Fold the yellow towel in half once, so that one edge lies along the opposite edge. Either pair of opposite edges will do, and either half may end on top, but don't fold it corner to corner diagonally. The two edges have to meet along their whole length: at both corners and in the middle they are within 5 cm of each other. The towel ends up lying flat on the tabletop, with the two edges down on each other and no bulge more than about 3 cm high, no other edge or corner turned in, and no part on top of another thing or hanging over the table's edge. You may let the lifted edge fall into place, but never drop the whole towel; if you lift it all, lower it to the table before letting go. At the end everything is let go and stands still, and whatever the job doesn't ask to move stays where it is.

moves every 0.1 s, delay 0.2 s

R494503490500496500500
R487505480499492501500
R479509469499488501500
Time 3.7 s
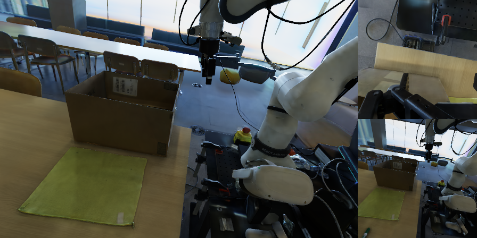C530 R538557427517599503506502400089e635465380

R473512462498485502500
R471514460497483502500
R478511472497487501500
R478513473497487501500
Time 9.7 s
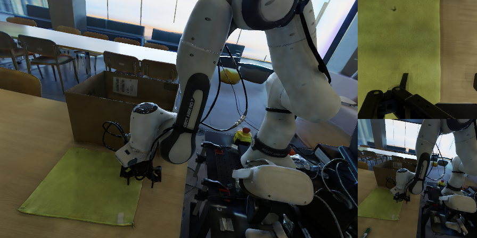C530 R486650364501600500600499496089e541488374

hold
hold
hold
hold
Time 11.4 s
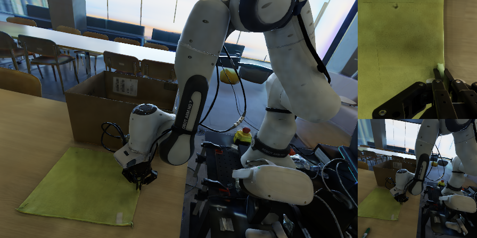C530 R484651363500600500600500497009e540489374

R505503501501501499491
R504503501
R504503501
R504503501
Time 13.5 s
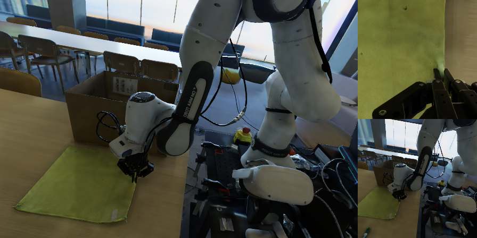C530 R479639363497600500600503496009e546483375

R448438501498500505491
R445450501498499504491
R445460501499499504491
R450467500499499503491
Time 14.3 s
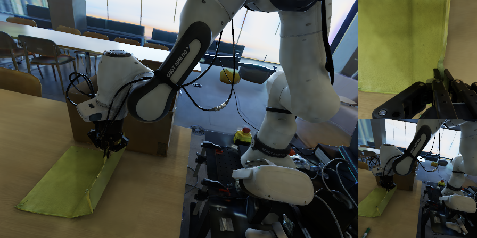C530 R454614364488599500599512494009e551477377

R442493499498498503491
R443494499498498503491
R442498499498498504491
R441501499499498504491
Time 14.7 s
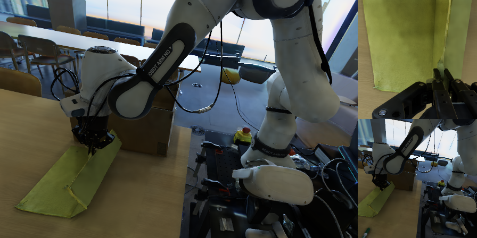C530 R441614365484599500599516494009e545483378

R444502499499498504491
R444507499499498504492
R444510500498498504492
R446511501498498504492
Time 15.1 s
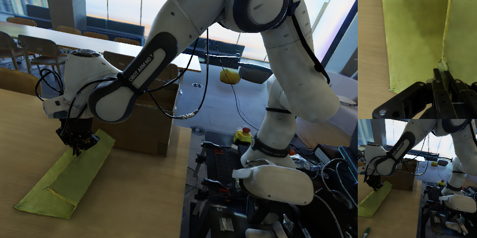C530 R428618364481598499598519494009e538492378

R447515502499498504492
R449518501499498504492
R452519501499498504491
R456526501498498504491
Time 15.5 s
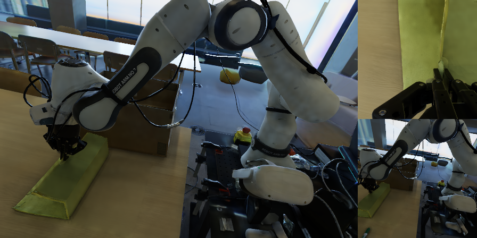C530 R416625365478598499597521494009e531503378

R458528502498498505492
R465532502498498504492
R470522501498499504492
R470512501498499505492
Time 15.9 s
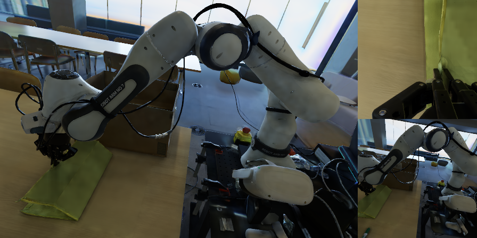C530 R408635365476597499597524494009e526515378

R470504500498499506491
R472500500498498506492
R474498500498498506492
R476497500498498505492
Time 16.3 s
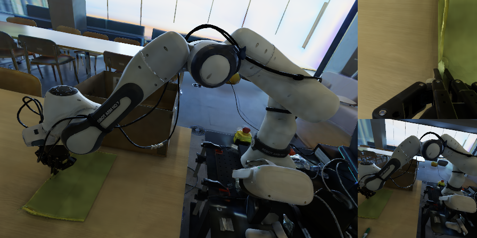C530 R405645365476597499597524494009e523526378

R478494500498499505491
R478492500498499505491
R479491499498499505492
R480492499498499505492
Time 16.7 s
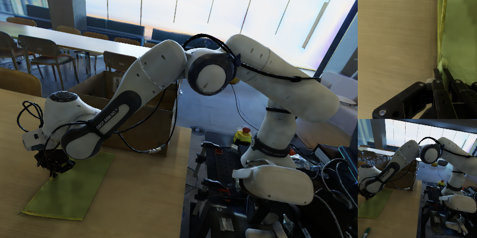C530 R403649365475597499597525495009e522531378

R481494499498499505492
R482495499498499504492
R484495500498499504492
R485494500499499504492
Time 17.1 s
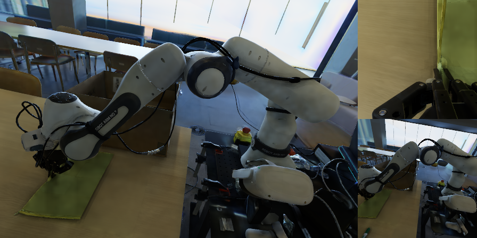C530 R402650365473596498596526495009e522533378

R487494500499499503492
R487494500499499503492
R487494500499499503492
R488494500499499503492
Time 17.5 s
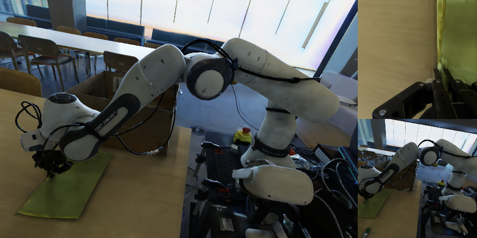C530 R401650365473596498596527494009e522534378

R490494500499499503492
R492495500
R495496501
R497496501
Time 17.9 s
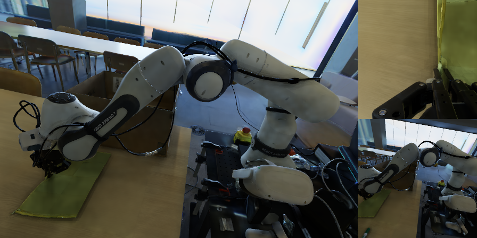C530 R399649365471596498596529495009e522536378

R499497501
R500497501
R501498500
R501498500
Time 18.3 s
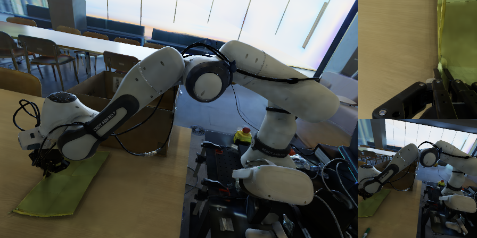C530 R398649365470595497595530495009e522537378

R501498499
R501498500
R501498500
R501498500
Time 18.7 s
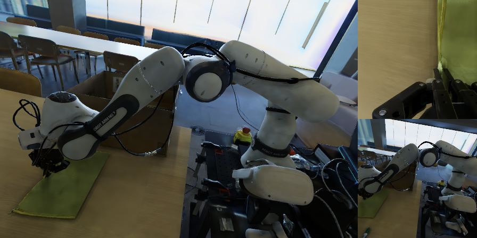C530 R397649365470595497595530495009e522537378

R501498500
R501498500
R501498500
R501497500500500499540
R502497500500500499540
R502495500500500499540
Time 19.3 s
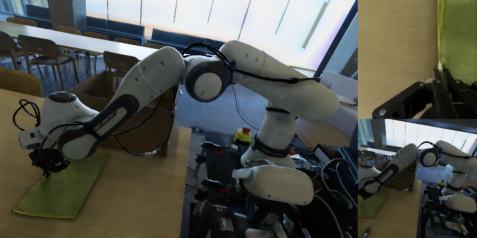C530 R397649365470595497595530495009e522536378

R502494500500500499540
R503486500500500499540
R505479500500500499540
R508466500500500499540
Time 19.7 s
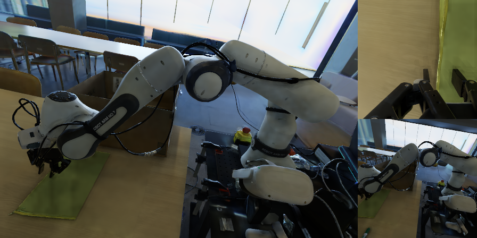C530 R397648365469595497595531495041e522536378

R512455501500500498534
R514446502500500498525
R517441502500500497516
R519447502500500497507
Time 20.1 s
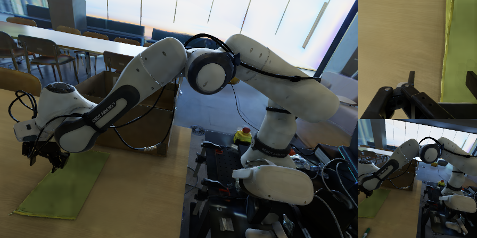C530 R396639365468595497595532495077e523529378

R521456502500500496500
R520474502500500496500
R518488502500500496500
R515498502500500497500
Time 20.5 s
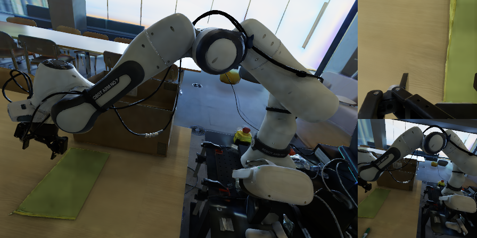C530 R397623365467594497594533496089e525517379

R512502502
R509502501
R507500501
R505499501
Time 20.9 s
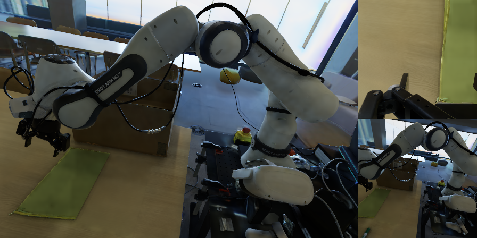C530 R399621365469595497595531496089e526513379

R503498501
R502498501
hold
hold
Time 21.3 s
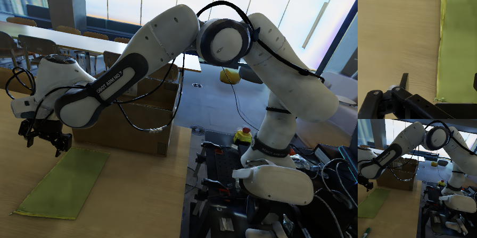C530 R401621365470595497595530496089e527512380

hold
hold
hold
hold
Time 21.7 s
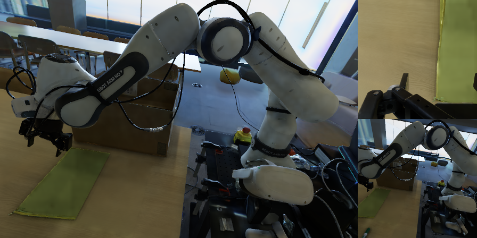C530 R401621365470595497595530496089e527512380

hold
hold
hold
hold
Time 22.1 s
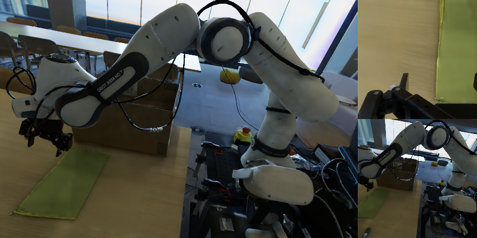C530 R401621365470595497595530496089e527512380

hold
hold
hold
hold
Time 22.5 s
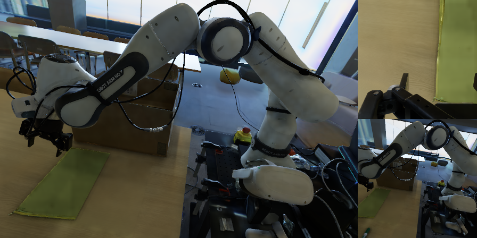C530 R401621365470595497595530496089e527512380

hold
hold
hold
hold
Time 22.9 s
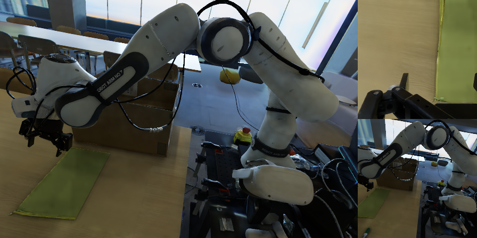C530 R401621365470595497595530496089e527512380

done
